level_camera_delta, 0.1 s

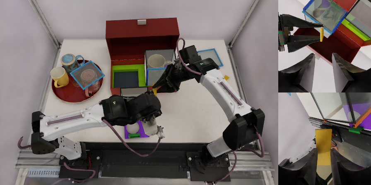R 71 732 433, -71 69 14, 61 70 -37, 25. L 30 691 370, 43 71 56, -78 60 -17, 33. Camera 981, -1 87 49, 100 1 0

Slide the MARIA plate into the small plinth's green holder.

R498505508499503498475 L508509507502499502501
